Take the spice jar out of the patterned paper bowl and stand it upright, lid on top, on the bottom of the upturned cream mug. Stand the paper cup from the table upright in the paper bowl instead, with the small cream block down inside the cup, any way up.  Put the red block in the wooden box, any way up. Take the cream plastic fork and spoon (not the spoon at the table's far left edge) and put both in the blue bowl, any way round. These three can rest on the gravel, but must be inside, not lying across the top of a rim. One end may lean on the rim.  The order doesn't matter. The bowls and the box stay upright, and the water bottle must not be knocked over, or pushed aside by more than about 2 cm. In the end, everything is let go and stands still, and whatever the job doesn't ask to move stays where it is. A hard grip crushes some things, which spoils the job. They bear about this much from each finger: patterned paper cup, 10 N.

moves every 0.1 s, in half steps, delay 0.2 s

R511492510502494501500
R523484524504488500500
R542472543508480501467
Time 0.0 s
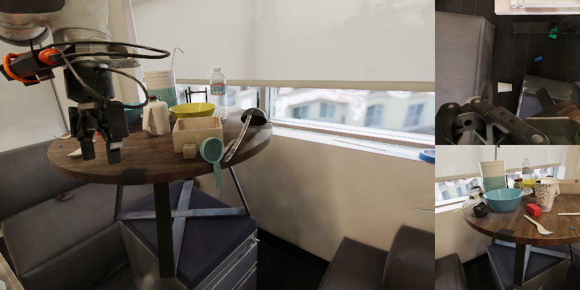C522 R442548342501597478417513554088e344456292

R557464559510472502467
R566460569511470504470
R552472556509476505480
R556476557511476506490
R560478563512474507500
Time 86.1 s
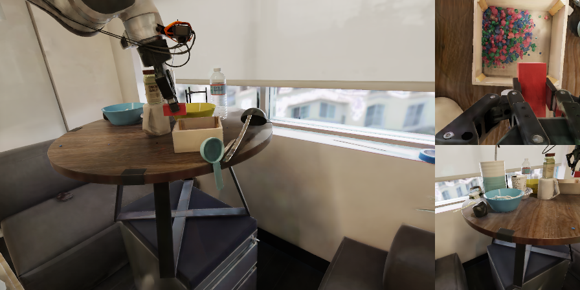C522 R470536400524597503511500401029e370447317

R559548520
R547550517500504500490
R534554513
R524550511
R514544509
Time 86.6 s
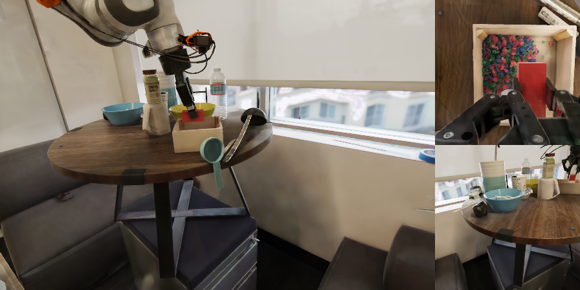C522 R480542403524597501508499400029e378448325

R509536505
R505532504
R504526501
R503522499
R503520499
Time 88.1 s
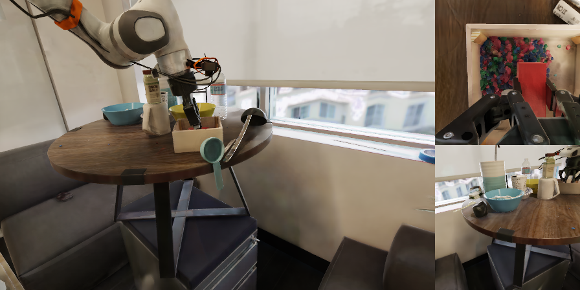C522 R483555404523597501507499400029e383449331

R496498500
R496496500
R496494500
R498494499
R499494497
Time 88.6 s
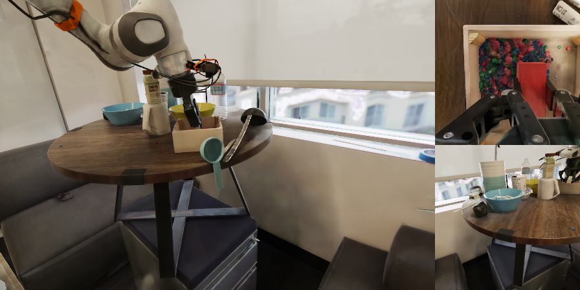C522 R483556404524597501507500400029e383449331

R499496497
R499498497
hold
hold
hold
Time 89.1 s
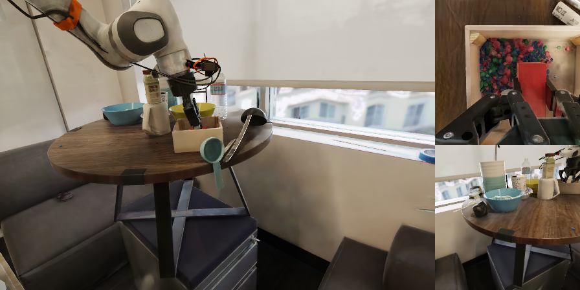C522 R483555404524597501507500400029e383449330

hold
R498500499500500500516
R498498499500500500516
R500498500500500500516
R500498500500500500508
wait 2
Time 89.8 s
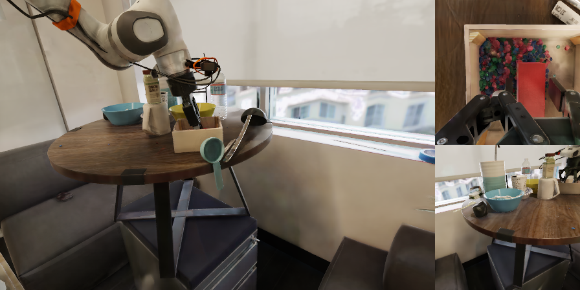C522 R483555404524597502507500400046e383449330

R500492500
R500482500
R500450500
R498420499
R498388499
R500368500
R499384502
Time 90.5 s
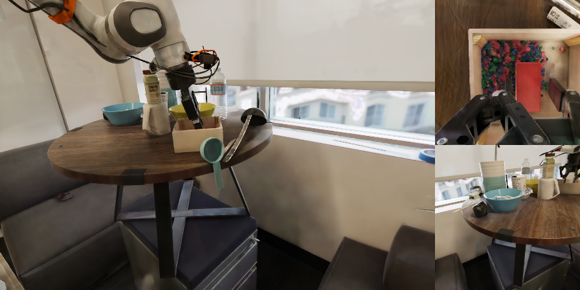C522 R483549404525597502506500400046e381449328

R499410504
R498450506499496504500
R499480508498494506500
R499496508498494506500
R499502508498494506500
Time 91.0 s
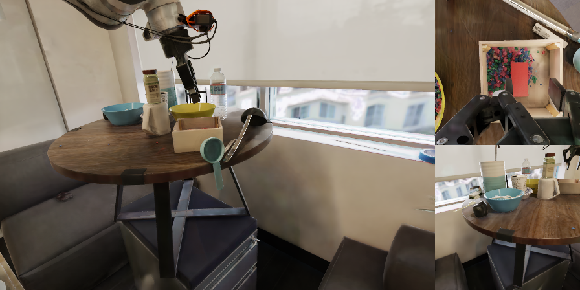C522 R483530403527596502505501400046e376448323

R498502510498494506500
R500502511498496506500
R500500511
R501500513
R502502511
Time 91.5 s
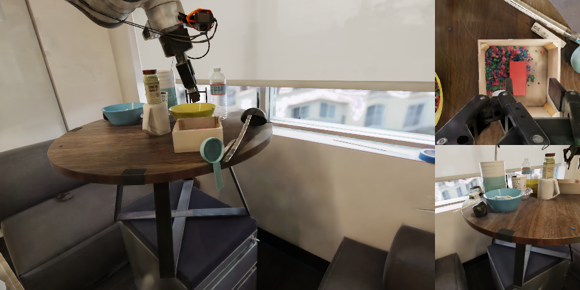C522 R482530403526597501506500400046e377448323

R504504508
R504504501
hold
R501498496
R500498496
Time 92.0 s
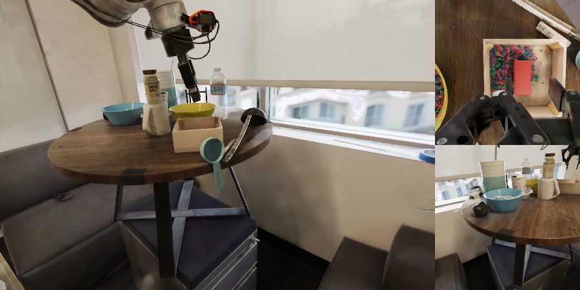C522 R483530405524597501507500400046e378448325

R500498496
R499498497
hold
hold
hold
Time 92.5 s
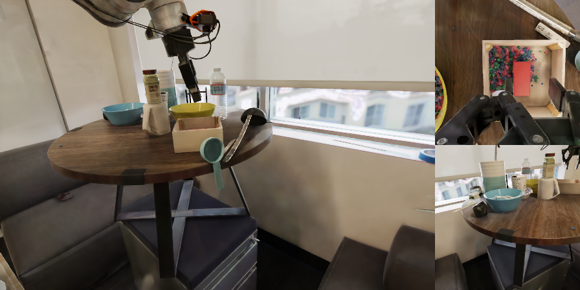C522 R483530404524597501507500400046e378448325

hold
hold
hold
hold
hold
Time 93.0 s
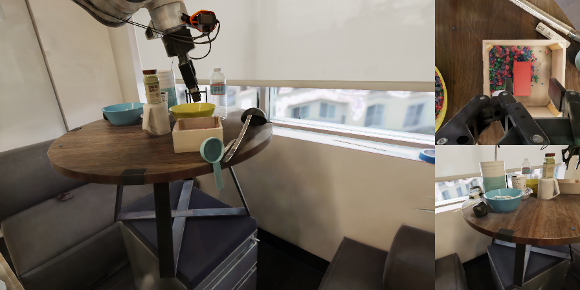C522 R483530404524597501507500400046e378448325

hold
hold
hold
hold
R497502497
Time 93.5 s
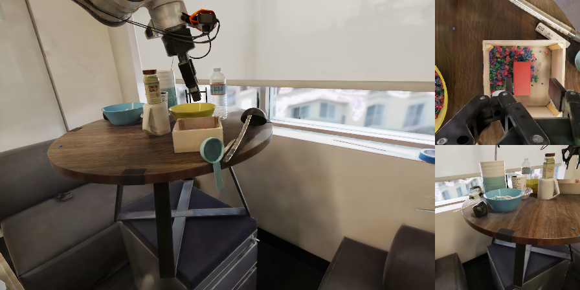C522 R483530404524597502507500400046e378448325

hold
hold
hold
hold
hold
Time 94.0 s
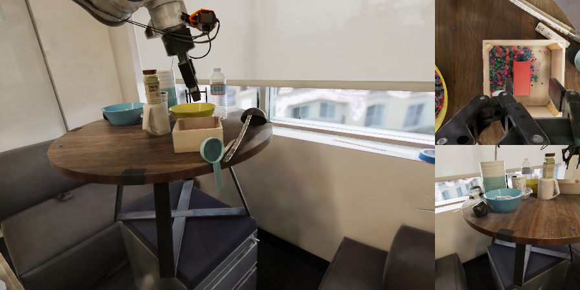C522 R483530404524597502507500400046e378448325

done
